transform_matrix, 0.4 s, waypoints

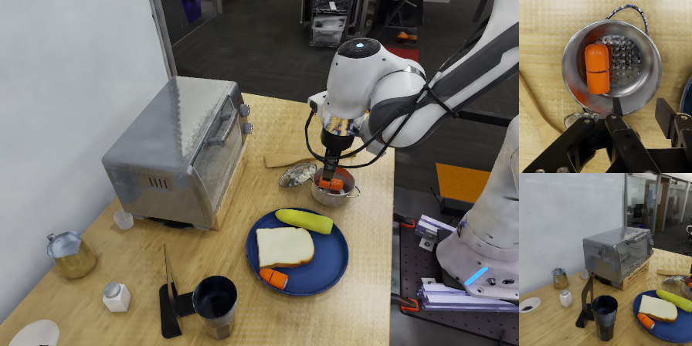R 371 -68 112, 2 -15 -99, 0 99 -15, 38. Camera 365 550 653, 22 -70 -68, -95 -30 0
matrix: -1.000 0.005 0.025 0.371 0.001 0.989 -0.150 -0.068 -0.025 -0.150 -0.988 0.112; gripper: 0.038

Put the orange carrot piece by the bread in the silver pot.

matrix: -0.991 0.126 0.041 0.397 0.132 0.961 0.244 0.104 -0.009 0.247 -0.969 0.132; gripper: 0.039
